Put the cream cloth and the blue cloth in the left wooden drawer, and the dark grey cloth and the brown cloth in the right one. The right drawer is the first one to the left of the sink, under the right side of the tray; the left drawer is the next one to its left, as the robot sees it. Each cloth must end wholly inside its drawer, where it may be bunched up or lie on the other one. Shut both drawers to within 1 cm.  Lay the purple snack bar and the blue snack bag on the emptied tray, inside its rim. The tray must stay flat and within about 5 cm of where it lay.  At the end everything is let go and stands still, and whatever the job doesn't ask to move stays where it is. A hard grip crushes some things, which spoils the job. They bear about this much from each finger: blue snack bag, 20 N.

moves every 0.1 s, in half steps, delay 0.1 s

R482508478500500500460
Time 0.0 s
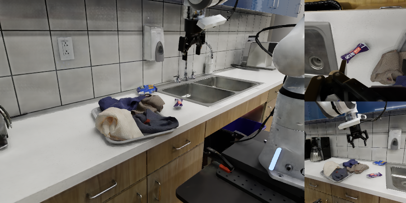C519 R545531478505597525424519438088e606433368

R464516456501498502460
R447524435503498501460
R454518445504500503460
R454516441505500504460
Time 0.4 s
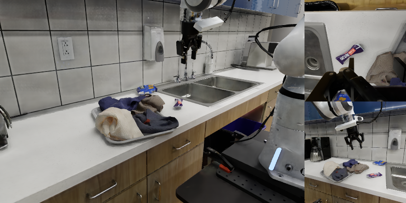C519 R540534473505597525425520437061e606433367

R456514440505500504460
R451516431505500504460
R462510443505502504464
R460512440505502504473
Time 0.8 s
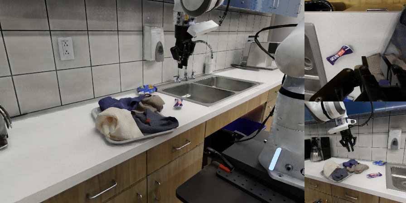C519 R532537465504596526426520436023e606433366

R456514437503502505483
R450518429503500505492
R462512443503500505500
R459512442505500504500
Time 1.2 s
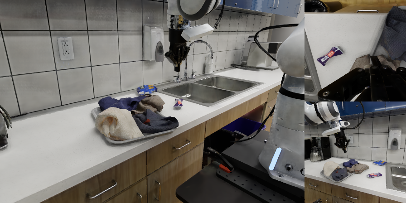C519 R525540456504596527426521436000e606433364

R456514440505502504500
R448518430503502505500
R460514444
R457516443503500505500
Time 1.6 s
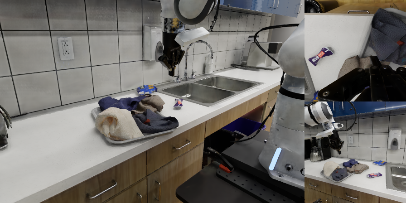C519 R519543447503596529426521436000e605433363

R453520443
R446524434
R456522446
R454524445502500504500
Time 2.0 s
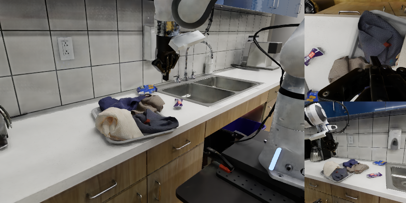C519 R512545439501595530427521436000e604433363

R449528445
R443532437
R455526451
R451528453502500504500
